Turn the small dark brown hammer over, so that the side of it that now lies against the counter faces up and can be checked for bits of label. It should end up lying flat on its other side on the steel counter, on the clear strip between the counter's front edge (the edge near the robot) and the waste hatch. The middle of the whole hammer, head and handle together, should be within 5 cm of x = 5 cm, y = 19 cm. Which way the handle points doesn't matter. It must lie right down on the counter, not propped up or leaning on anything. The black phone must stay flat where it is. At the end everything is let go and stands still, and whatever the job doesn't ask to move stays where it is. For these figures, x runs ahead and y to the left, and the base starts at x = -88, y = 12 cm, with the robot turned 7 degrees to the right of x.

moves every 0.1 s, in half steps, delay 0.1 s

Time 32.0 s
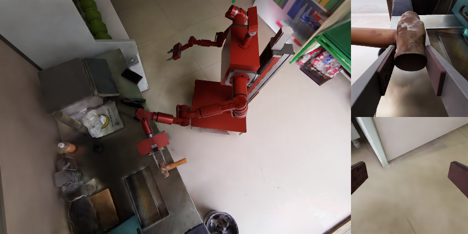C569 R478853557426567510510496599094e603794546 L485735264536546419408500460033e515732331 E500523

B483495518
B487496513
B492498508
hold
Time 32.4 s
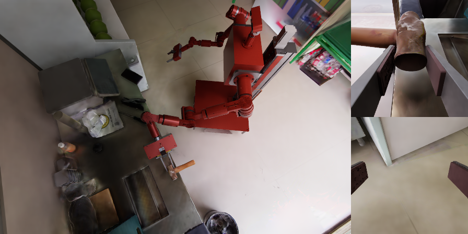C569 R479853553426567507506496600094e604794546 L495735261538546420410500457033e523732329 E500523

hold
hold
hold
L498500498500502500490e500502500
L494504495502506502490e504510498
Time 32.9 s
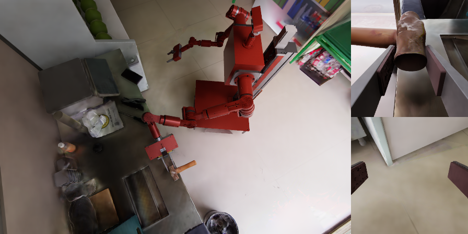C569 R479853553426567507506496600094e604794546 L496735261538546420410500457033e524732328 E500523

L487508487502512502490e505520494
L482510479502518502490e511532491
L480510476500524502490e515542489
L480506474498528504490e519550488
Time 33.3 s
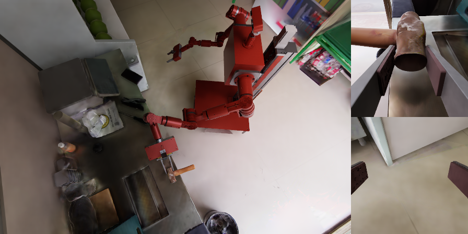C569 R479853553426567507506496600094e604794546 L493737257529548417406500467033e526737327 E500523

L482502471496530502490e523552486
L486494471492530503490e527552484
L492486471488532503490e531554483
L498476472486532503490e533554483
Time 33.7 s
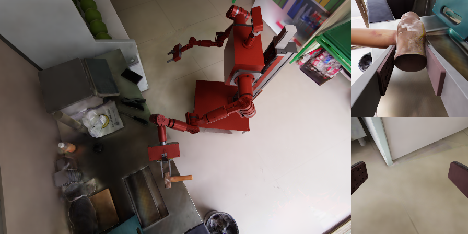C569 R479853553426567507506496600094e604794546 L489736251507545411401496490033e531748323 E500523

L504468478482530501490e535552483
L511460483478528502490e537550483
L519454488478526502490e539546483
L526452494476524500490e537540483
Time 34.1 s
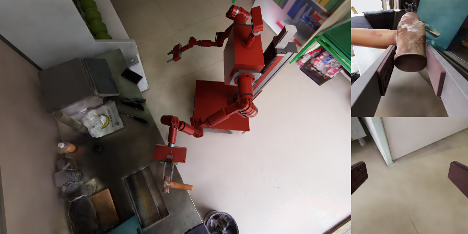C569 R479853553426567507506496600094e604794546 L490729247486532406401495513033e538759320 E500523

L528450498476520500490e535536485
L526454500478516500490e529528488
L524460502482512501490e525522490
L520472504486508501490e517516493
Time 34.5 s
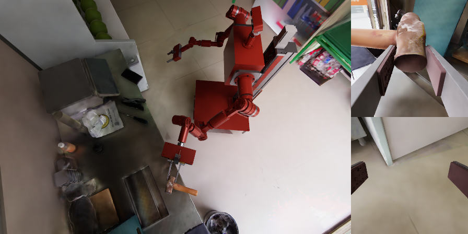C569 R479853553426567507506496600094e604794546 L496718246472517405404499528033e545766317 E500523

L512482503492504501490e512510497
L504492500e504502498
hold
hold
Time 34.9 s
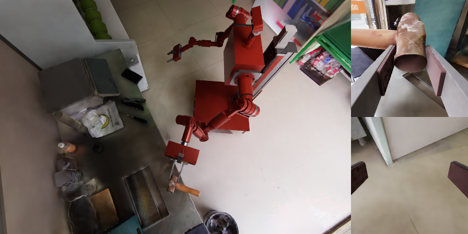C569 R479853553426567507506496600094e604794546 L498715246470512405405500530033e547768316 E500523

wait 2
L502502498498500496490e506504498
L503510492495500488490e515510493
L508520481490500479490e529520486
L514528471483500469490e545528480
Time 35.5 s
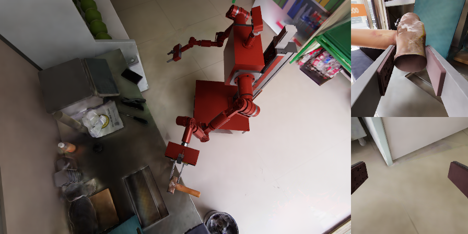C569 R479853553426567507506496600094e604794546 L499718244471511405405509530033e551770314 E500523

L517536464481500459490e558534475
L521542458478500452490e570534468
L526544454473502444490e583534465
L530542451469502438490e595532462
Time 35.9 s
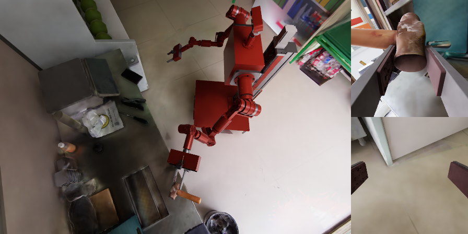C569 R479853553426567507506496600094e604794546 L503725237472505404414542528033e563776309 E500523

L532538451464502433490e603522457
L532536453464504427490e611512455
L531530457462504423490e612500453
L527524464457506421490e615488454
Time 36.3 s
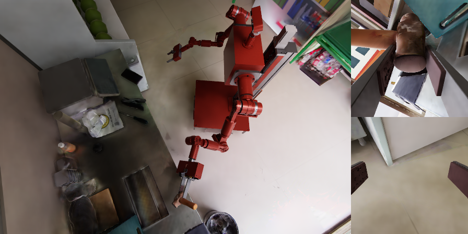C569 R479853553426567507506496600094e604794546 L509733226469495405450586512033e585779299 E500523

L520520470457508419490e613476455
L512516477455508419490e607462455
L505512486453510422490e601452456
L498514496455512421490e593442458
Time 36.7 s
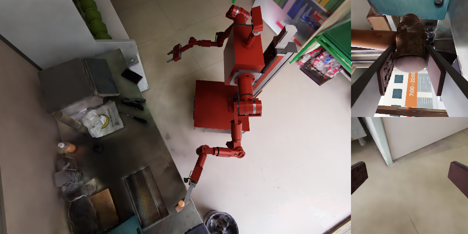C569 R479853552426567507506496600094e604794546 L513736220456487411510598481033e608773290 E500523

L490516505456514423490e581436461
L483518511456518427490e571432466
L480524520458518433490e560430469
L476530526461520437490e546430472
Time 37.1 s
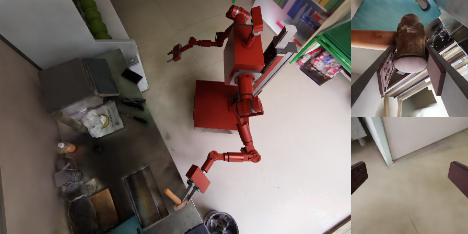C569 R479853552426567507506496600094e604794546 L510741222436489424557560444033e626758281 E500523

L476532530463520443490e536432475
L478534532466520451490e526438478
L480534530470518456490e517446483
L484532527475516464490e511454485
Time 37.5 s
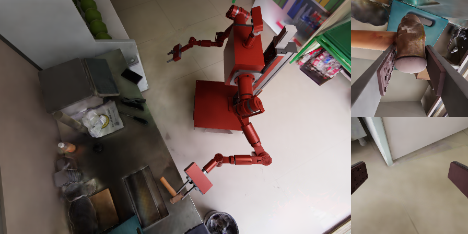C569 R479853552426567507506496600094e603794546 L505748229422500437562518423033e632745276 E500523

L490528523482512471490e507464489
L493520517486508479490e504474494
L497510510493506491490e504486496
Le502494500
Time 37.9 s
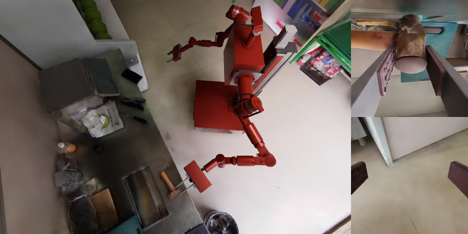C569 R479853552426567507506496600094e603794546 L503753233418506443557501418033e633739274 E500523

hold
L502496498
L502496498
hold
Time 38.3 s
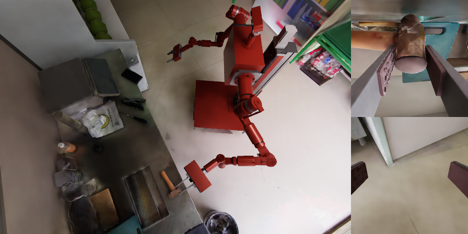C569 R479853552426567507506496600094e603794546 L503753233418506444556500417033e633739274 E500523

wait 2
L500502500
L500506500
L500506500
L500506500
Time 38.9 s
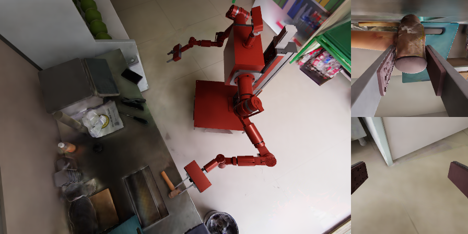C569 R479853552426567507506496600094e603794546 L503753233418506443557500418033e633739274 E500523

L502508500
L502508500
L500508500e496490494
L500510502e496490494
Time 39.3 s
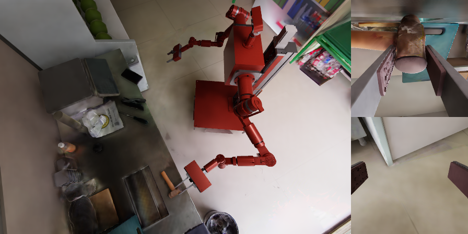C569 R479853552426567507506496600094e603794546 L503754233418505443557501418033e633740274 E500523

L500510502498498498490
L500510500
L500510500
L502510500
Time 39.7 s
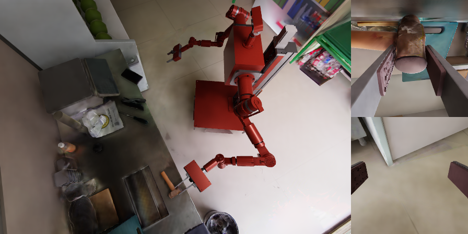C569 R479853552426567507506496600094e603794546 L503754233418504442558499418033e633739274 E500523

L502510500
L500512502
L500514502
L500512502
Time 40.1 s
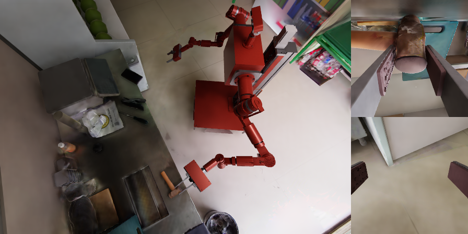C569 R478853552426567507505496600094e603794546 L503754234418503442558499418033e632740274 E500523

L500512502
L500514502
L500512502
L500512502e500492496
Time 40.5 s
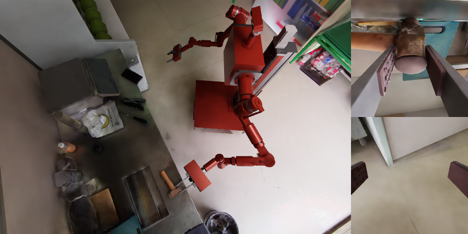C569 R478853552426567507505496600094e603794546 L503755234418502443557499418033e632740274 E500523

L500514502e500492496
L500514500
L500514500
L502512502
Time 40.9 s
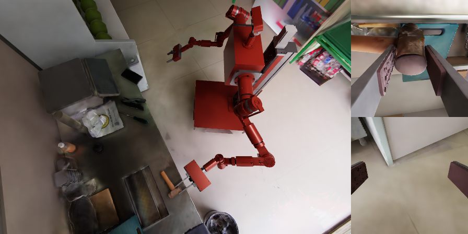C569 R478853552426567507505496600094e603794546 L503757234418503443557500418033e632740274 E500523

L502512502
L500514500
L500512500
L500512502
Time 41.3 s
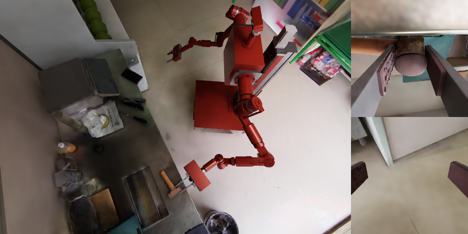C569 R478853552426567507505496600094e603794546 L503759234418503443557500418033e632740274 E500523

L502512502
L502512500
L500512500
L500512502
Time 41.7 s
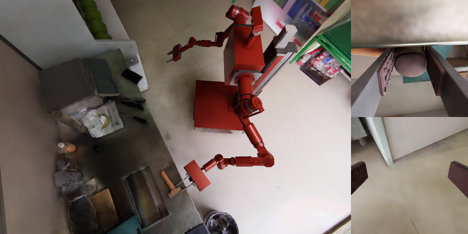C569 R478853552426567507505496600094e603794546 L503760234418503443557500418033e632741274 E500523

L502512502
L502512500
L500512500
L500512500
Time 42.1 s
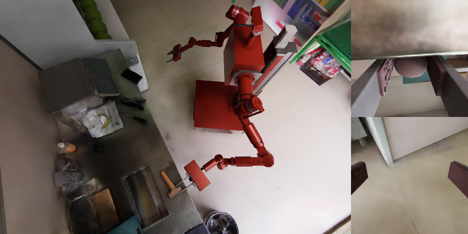C569 R478853552426567507505496600094e603794546 L503762234418503443557500418033e632741274 E500523

L500512502
L500512502e498492496
L500512502e498492496
L500500500500500500490
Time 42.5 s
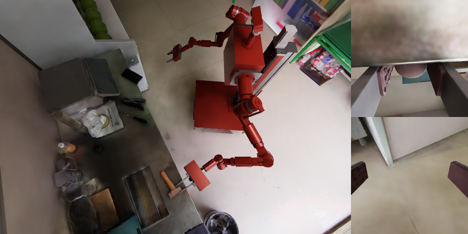C569 R478853552426567507505496600094e603794546 L503762234418502443557501418033e631741274 E500523

L500500500
L500506500
L500504500
L500504502500500498528
L500506502500500498528
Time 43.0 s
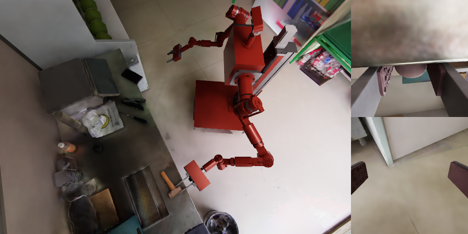C569 R478853552426567507505496600094e603794546 L503763234418502443557500418036e631741274 E500523

L500506500500500500520
hold
hold
hold
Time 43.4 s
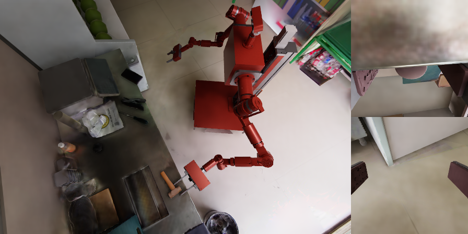C569 R478853552426567507505496600094e603794546 L503763234418502443557500418060e631741274 E500523

hold
L511484507500500500513
L519468515500500500513
L534446521500500500515
L542426529500500500511
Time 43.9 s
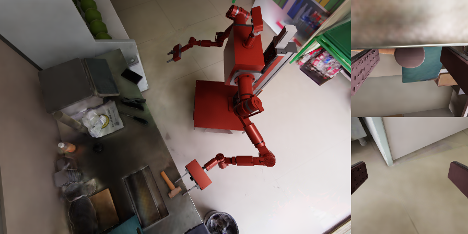C569 R478853552426567507506496600094e603794546 L506759236418503443557500418076e634737274 E500523

L542426529500504502514
L527458516500500500511
R500496500e502510500 L530458520500496494500e325190466
Re502520500 L516476525e351284488
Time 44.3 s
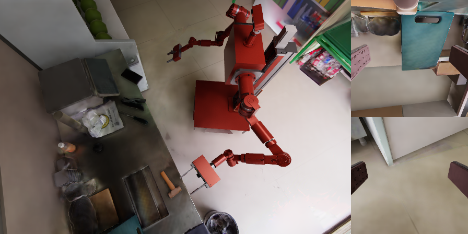C569 R478852552426566506505496600094e603792546 L515745240418501443557500418094e635712272 E500523

R502508500 L502492530e379354497
R502506500 L494502529504504496500e414416501
L497510516e460470501
L500506502
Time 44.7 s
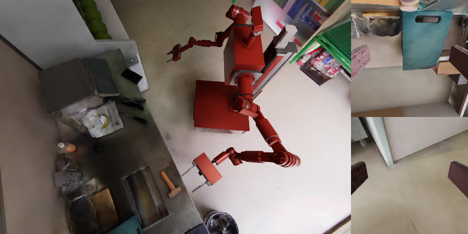C569 R478853552425566506505496600094e603794546 L516743243418504443557499418094e619688270 E500523

hold
hold
hold
hold
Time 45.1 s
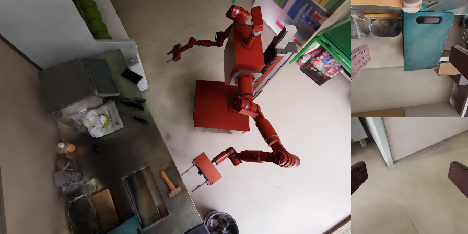C569 R478852552425566506505496600094e603794546 L516743243418504443557499418094e618688270 E500523

hold
hold
hold
hold
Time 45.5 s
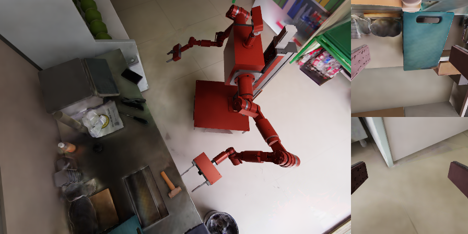C569 R478852552425566506505496600094e603794546 L516743243418504443557499418094e618688270 E500523

hold
hold
hold
hold
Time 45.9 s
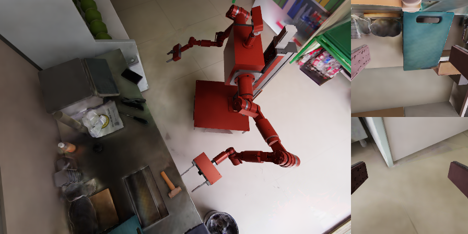C569 R478852552425566506505496600094e603794546 L516743243418504443557499418094e618688270 E500523

hold
hold
hold
hold
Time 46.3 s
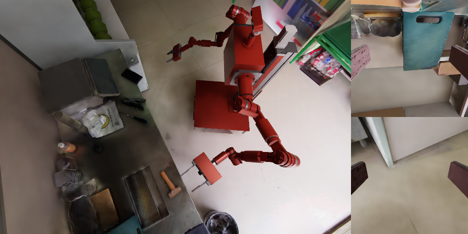C569 R478852552425566506505496600094e603794546 L516743243418504443557499418094e618688270 E500523

done
